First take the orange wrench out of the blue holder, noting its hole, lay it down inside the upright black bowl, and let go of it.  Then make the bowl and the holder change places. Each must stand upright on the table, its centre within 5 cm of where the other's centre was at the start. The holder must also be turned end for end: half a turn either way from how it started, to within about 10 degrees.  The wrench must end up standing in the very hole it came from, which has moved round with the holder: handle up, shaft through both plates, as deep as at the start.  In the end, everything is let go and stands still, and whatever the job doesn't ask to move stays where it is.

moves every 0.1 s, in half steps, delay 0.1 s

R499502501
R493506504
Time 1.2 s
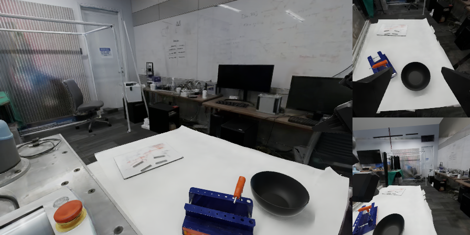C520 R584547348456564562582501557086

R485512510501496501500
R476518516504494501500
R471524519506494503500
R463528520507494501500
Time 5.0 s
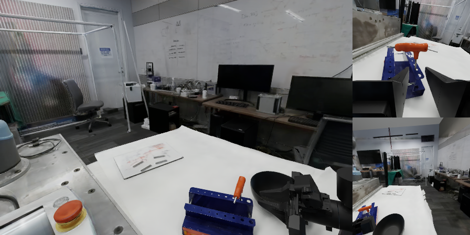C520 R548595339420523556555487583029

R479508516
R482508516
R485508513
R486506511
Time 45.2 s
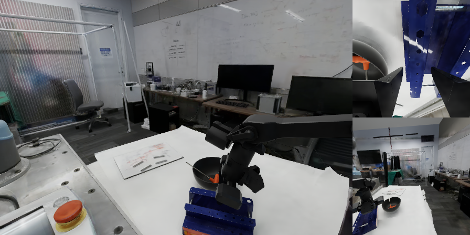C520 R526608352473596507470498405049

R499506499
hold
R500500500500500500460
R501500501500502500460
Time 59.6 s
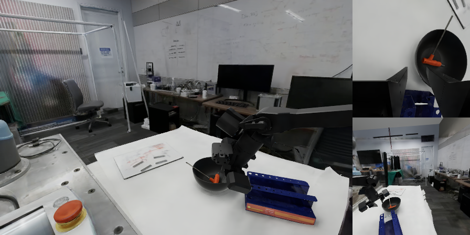C520 R532600364470591529513473595033

hold
hold
hold
R496510504
R492518506
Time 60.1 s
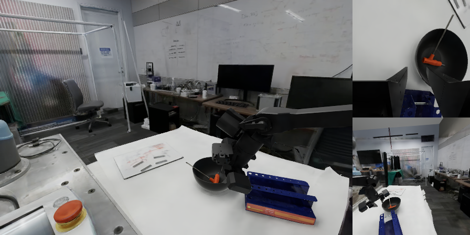C520 R532601364470591529513473596033

R490524510
R489524509
R489526511
R489524511
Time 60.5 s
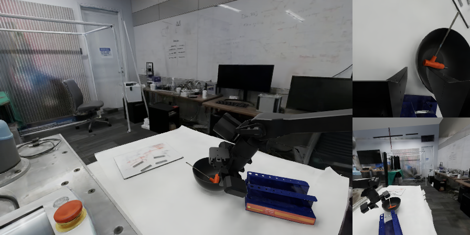C520 R530606366470591529513473596033

R492518509
R492518506
R492518509
R490520507
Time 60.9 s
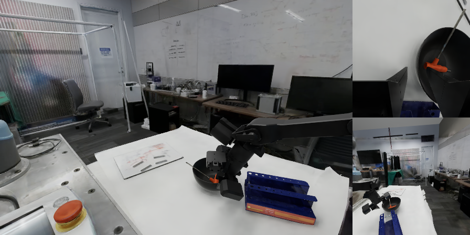C520 R528610367470591529513473596033

R492518509
R496510504
R497506506
R497508506
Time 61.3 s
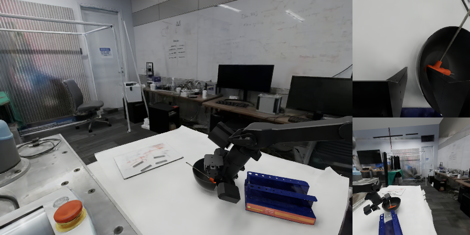C520 R527613369470591529513473596033

R497506503
hold
R500498500500500500467
R500498500500500500467
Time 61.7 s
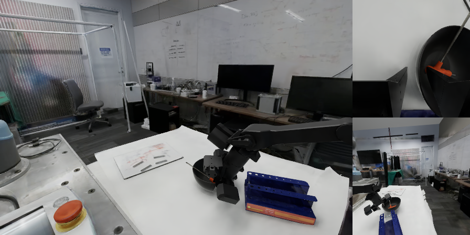C520 R527614369470591529513473596019

R500500500500500500482
hold
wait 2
R501492501
R500484500
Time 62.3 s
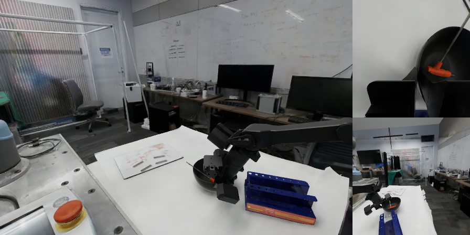C520 R527614369470591529513474596002

R500476500
R500470500
R500472500
R499476499
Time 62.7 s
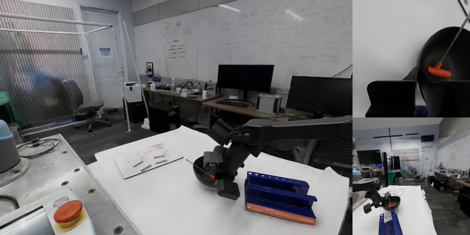C520 R527610369470591529513474596002

R500480500
R500486500
R500494500
hold
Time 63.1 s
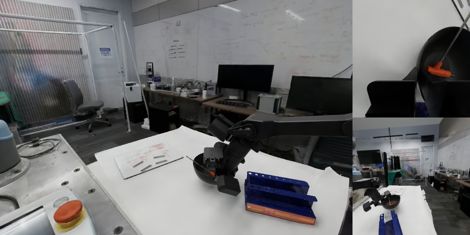C520 R527607369470591529513474596002

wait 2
R493498482500502500499
R471502430497506500499
R450508365497512500499
R451512324497516500499
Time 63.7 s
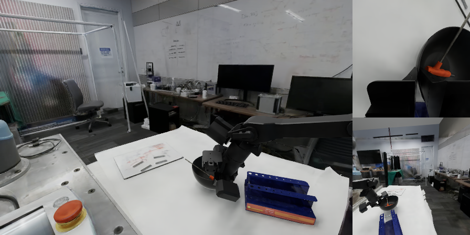C520 R523607360471591529515474596002

R465512315499516501499
R485510343500514503499
R497506400501510501499
R502502460
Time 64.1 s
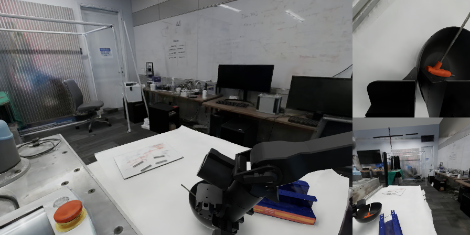C520 R517609324474591532525474593002

R501498493
hold
hold
hold
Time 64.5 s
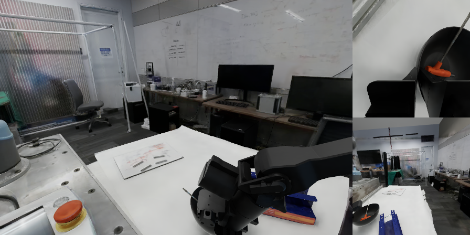C520 R518609324474591533526474593002

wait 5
R499508501
R499514501
R500524503
R501530501
R501524499
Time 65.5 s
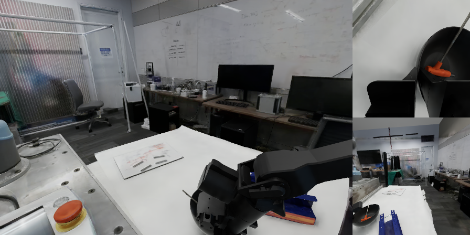C520 R517612324474591533526474593002

R501514499
R503506500
hold
R500502500500500500529
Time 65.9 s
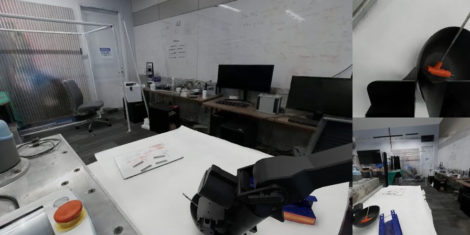C520 R518614324474591533526474593002

R500502500500500500529
R501502499499500499522
hold
hold
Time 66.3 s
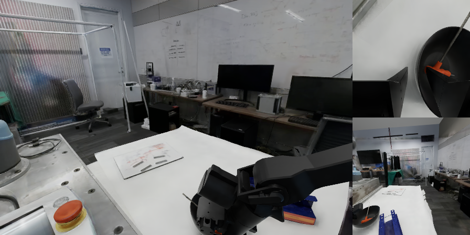C520 R518614324474591533526474593031

hold
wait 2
R503492497
R507482493
R508474489
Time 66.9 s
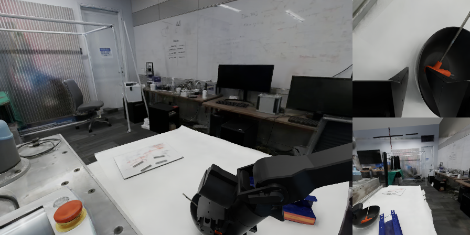C520 R518613324474591533526474593030

R510472490
R510472490
R510472490
R508474489
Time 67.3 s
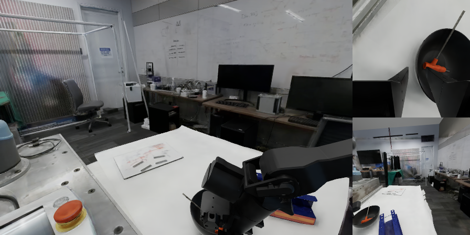C520 R520607322474591533526474593030

R508474489
R508472491
R507480493
R503490497
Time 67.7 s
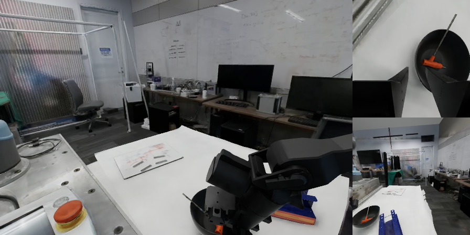C520 R521603320474591532525474593030

hold
hold
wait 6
R500502511497504506500
R500508540490512518500
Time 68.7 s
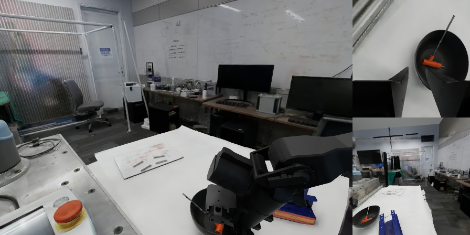C520 R521602320474591533526474593030

R505510569483520534500
R511510586479524541500
R518506579482522538500
R515498556489514528500
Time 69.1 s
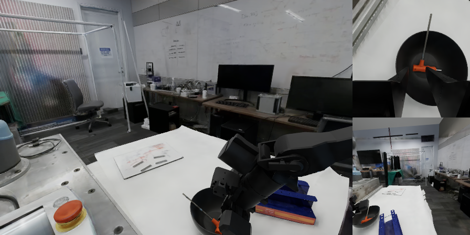C520 R523603336456586527545495589030

R504500521496506513500
hold
hold
hold
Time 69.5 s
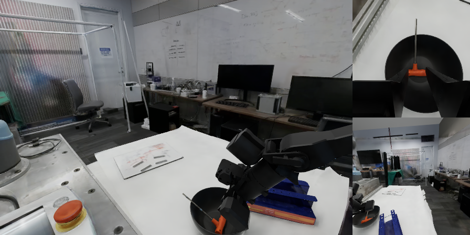C520 R523603338452584527548499588030

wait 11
R494510503
R489522506
R490514504
R489514506
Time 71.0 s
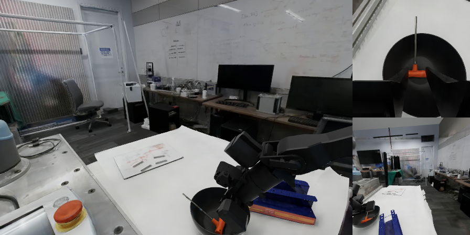C520 R522606339453584527548499588030

R486518509
R483524509
R483522509
R485524507501502499500
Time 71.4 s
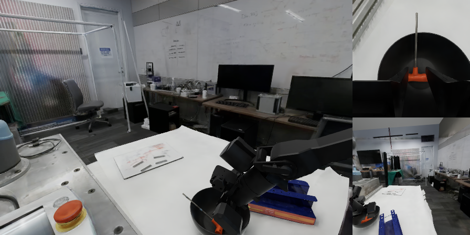C520 R520610340453584527548499588030

R489516506
R487514507
R485518507
R483524509
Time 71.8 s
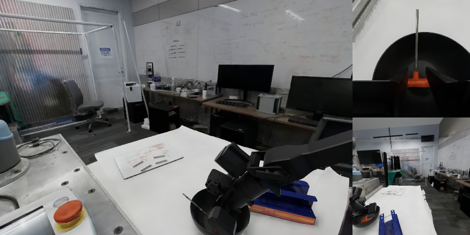C520 R518614341454584528549498587030

R483524509
R492516506
R493508504
R492508503
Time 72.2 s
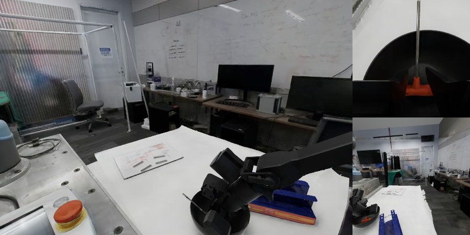C520 R516618343454584528549498587030

R493506501
hold
hold
hold
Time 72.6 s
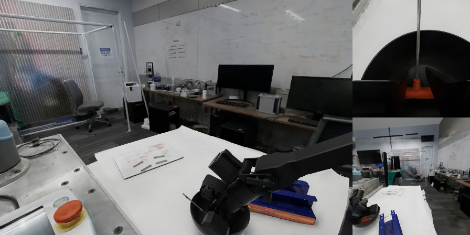C520 R515619343454584528549498587030

R499500501500500500470
R500502500500500500470
R500498500501500501485
hold
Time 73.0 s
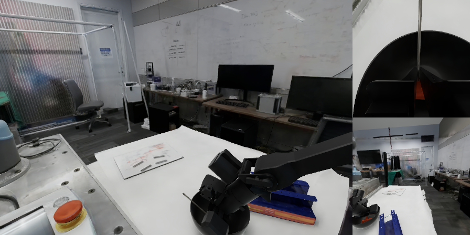C520 R515619343453584528549498587003

hold
hold
R499490501
R501484501
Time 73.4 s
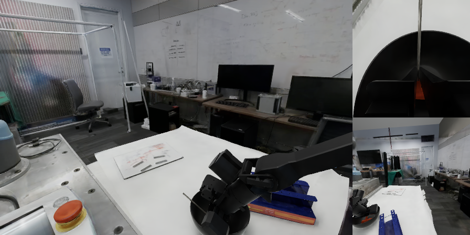C520 R515619343453584528549498587003

R500472500
R500470500
R500468500
R500468500
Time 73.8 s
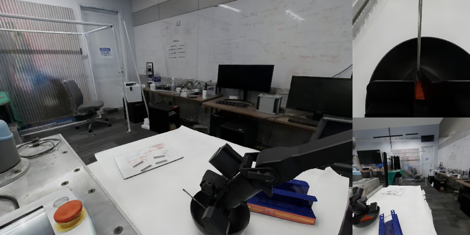C520 R515613343453584528549498587003

R501474499
R500474500
R500470500
R501470499
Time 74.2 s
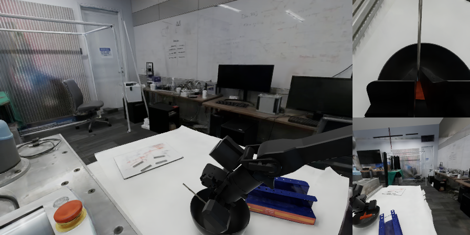C520 R515609343453584528549498587003

R500468500
R500470500
R500472500
R500472500
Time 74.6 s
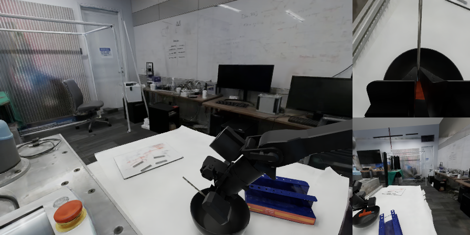C520 R515602343453584528549498587003

R500470497
R500478500
R500488500
hold
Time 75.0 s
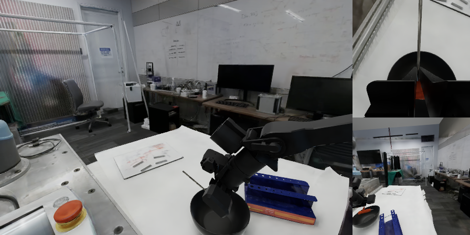C520 R515598343453584528549498587003

hold
hold
R521498518500506500498
R583494561499522499498
R654492603496538499498
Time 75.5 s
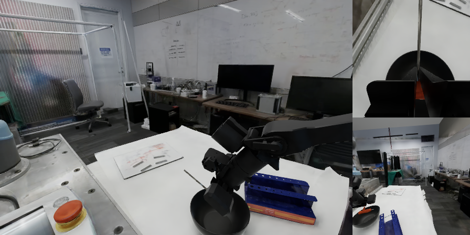C520 R521597347455584530553498585003

R698494609496548499498
R689496584496546499498
R631502544496530499498
R555500515499512501498
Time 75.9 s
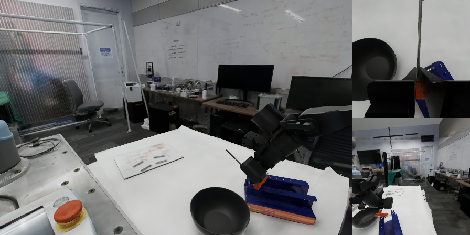C520 R553596365466585539574499567003

R510502501
hold
hold
hold
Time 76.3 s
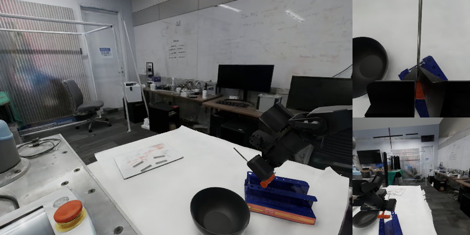C520 R557595366466585540576500564003

hold
R501508499
R499516493
R497526492501498501498
R496524493504498504498
R499522499513498510498
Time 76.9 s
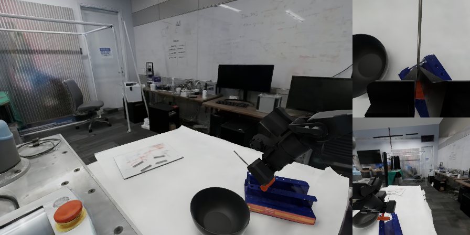C520 R557599365465585541576500565003

R497516503519500515498
R494512503521500518498
R496514501521500518499
R499514501519500518499
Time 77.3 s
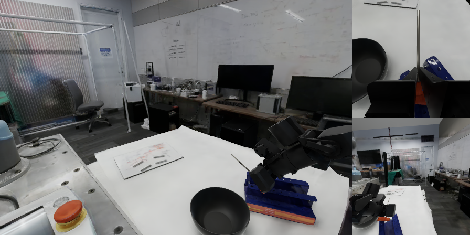C520 R555600366455572553576500565002

R497514500519500518499
R500514500513500513498
R501510499510500507498
R501508499
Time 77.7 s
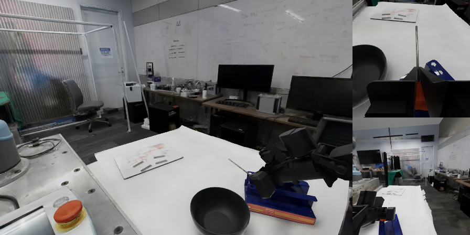C520 R555601367448561560576500565002

R503510497
R503500497
R501492496
R503484497
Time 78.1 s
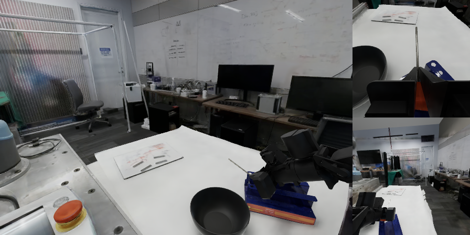C520 R555601366448561560576500565002

R500476497
R500468500
R500474500
R500478500
